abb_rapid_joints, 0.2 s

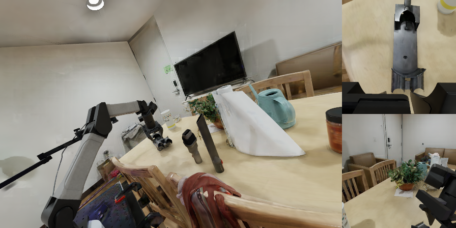R joints 28 144 130 -57 -21 -47, 455 280 104, 8 46 -89, 98 -19 0, 56. Camera 215 -459 394, 47 86 -22, 76 -52 -40
MoveAbsJ [28.3,143.9,129.6,-57.5,-21.5,-47.4], vmax, fine, tool0;
g_MoveTo 56.2;

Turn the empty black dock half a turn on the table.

MoveAbsJ [28.7,145.8,127.5,-53.6,-21.3,-46.4], vmax, fine, tool0;
g_MoveTo 55.6;
